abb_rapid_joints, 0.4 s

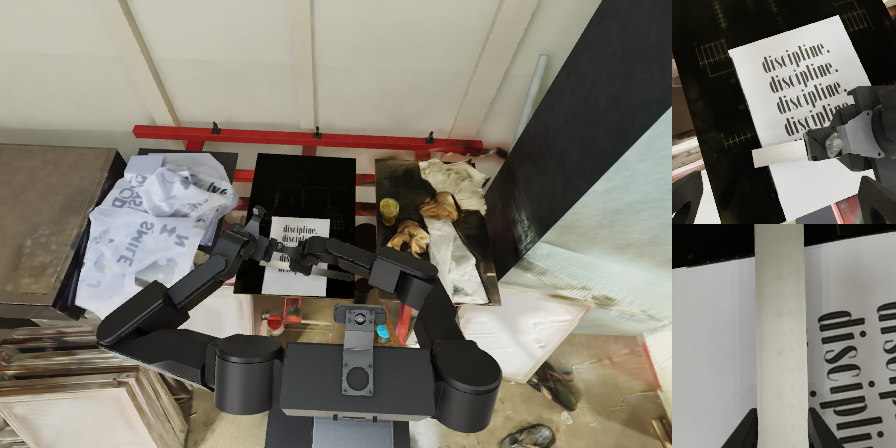R joints -52 -3 80 -62 -50 16 56, 413 189 41, 6 44 -89, 99 -14 -1, 25. L joints 32 -61 -39 124 61 27 -67, 402 271 229, 54 -20 -82, -36 -93 -1, 84. Camera -123 47 1238, 51 1 -86, 5 -100 2
T_ROB_R: MoveAbsJ [-52.5,-3.1,80.2,-62.3,-49.9,16.4,55.7], vmax, fine, tool0;
T_ROB_R: g_MoveTo 25.2;
T_ROB_L: MoveAbsJ [32.1,-60.5,-39.0,124.1,61.4,27.0,-67.2], vmax, fine, tool0;
T_ROB_L: g_MoveTo 84.4;

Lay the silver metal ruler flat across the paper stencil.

T_ROB_R: MoveAbsJ [-54.5,-6.9,81.9,-57.0,-49.9,24.2,52.7], vmax, fine, tool0;
T_ROB_R: g_MoveTo 9.6;
T_ROB_L: g_MoveTo 85.2;
